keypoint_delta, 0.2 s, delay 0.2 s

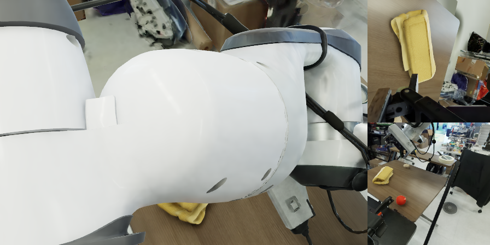R 96 697 584, -52 69 50, -49 -72 48, 90. Camera 894, 0 73 68, 100 0 0

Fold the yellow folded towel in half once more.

R499498503500499499499499499
